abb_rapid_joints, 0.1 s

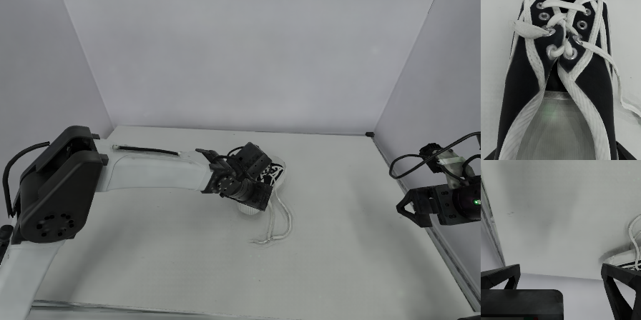R joints 9 48 52 -59 0 -1, 223 -364 212, 56 10 -82, -18 98 -1, 93. L joints -54 129 98 -24 -15 -26, 364 -28 72, 52 -29 -80, -43 -90 4, 77. Camera -89 3 594, 75 1 -66, 2 -100 1
T_ROB_R: MoveAbsJ [9.1,48.4,52.2,-58.6,-0.4,-1.4], vmax, fine, tool0;
T_ROB_R: g_MoveTo 92.5;
T_ROB_L: MoveAbsJ [-54.2,128.9,97.6,-24.2,-14.6,-25.6], vmax, fine, tool0;
T_ROB_L: g_MoveTo 77.4;

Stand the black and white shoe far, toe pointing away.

T_ROB_R: g_MoveTo 93.4;
T_ROB_L: MoveAbsJ [-50.2,133.1,109.1,-30.1,-22.7,-35.2], vmax, fine, tool0;
T_ROB_L: g_MoveTo 36.6;
